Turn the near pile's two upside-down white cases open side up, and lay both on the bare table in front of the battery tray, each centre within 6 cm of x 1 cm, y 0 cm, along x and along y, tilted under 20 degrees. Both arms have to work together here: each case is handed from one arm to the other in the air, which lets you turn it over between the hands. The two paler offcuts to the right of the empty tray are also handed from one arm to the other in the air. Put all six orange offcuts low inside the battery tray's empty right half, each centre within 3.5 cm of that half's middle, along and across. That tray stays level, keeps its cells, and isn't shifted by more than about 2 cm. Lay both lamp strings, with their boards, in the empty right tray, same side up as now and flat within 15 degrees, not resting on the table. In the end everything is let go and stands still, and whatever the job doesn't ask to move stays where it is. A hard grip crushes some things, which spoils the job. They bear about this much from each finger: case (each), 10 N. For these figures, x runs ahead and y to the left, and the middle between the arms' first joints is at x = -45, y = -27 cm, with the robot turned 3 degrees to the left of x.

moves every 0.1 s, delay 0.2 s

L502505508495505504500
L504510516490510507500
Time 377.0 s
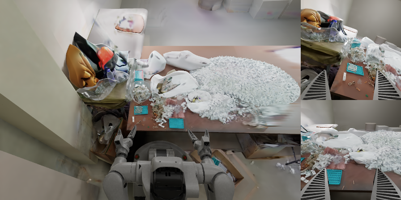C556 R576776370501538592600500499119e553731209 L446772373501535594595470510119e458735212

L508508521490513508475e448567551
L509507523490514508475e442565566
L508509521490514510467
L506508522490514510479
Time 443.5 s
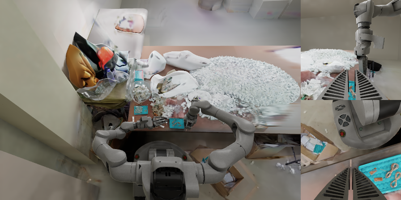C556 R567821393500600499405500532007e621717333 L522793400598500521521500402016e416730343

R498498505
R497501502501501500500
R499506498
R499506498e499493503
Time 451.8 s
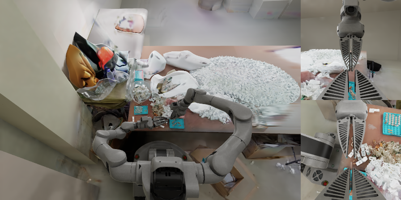C556 R531795402463593492479500598003e614696345 L524792400598500521521500402016e417731343

L505502503
L505502503
L505501503
L505501503
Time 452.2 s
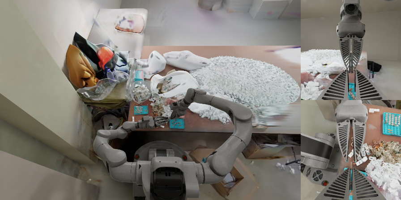C556 R531795402463593492479500598003e614696345 L526793401598500521521499402016e418731344

L504501503
L502500503500500501495
L500501503500500501495
L500500502500500500495
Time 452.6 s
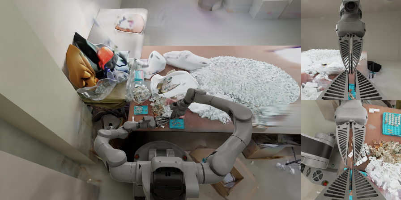C556 R531795402463593492479500598003e614696345 L527793401598500521521499402014e419731344

L500501501500500500495
L499501502500499500495
hold
hold
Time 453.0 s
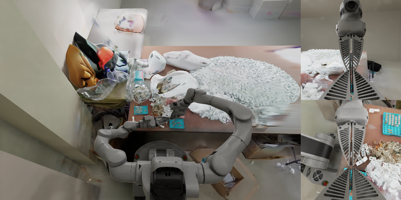C556 R531795402463593492479500598003e614696345 L527793401598500521521500402003e419731344

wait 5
R500500500500499500514
R500500500500499500509
hold
hold
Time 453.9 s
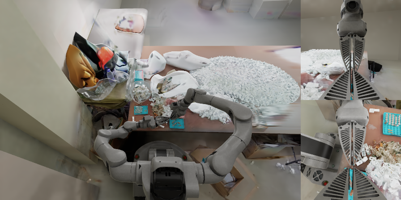C556 R531795402463593492479500598012e614696345 L527793402598500522522500402003e419731344

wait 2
R502496501 L493500497
R503492501 L485500496
R504489502 L477500496504502508500
R504488502 L472500498507503515500
